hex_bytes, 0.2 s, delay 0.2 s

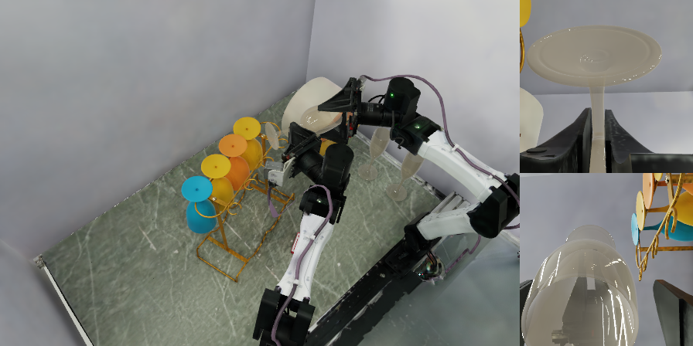R 152 732 663, -99 4 16, 3 100 -3, 87. L 74 723 623, -64 1 77, 2 -100 3, 8. Camera 1153, 0 82 57, 100 0 0

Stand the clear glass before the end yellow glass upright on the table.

8008008007F88027EB21A800800800800800800FFF
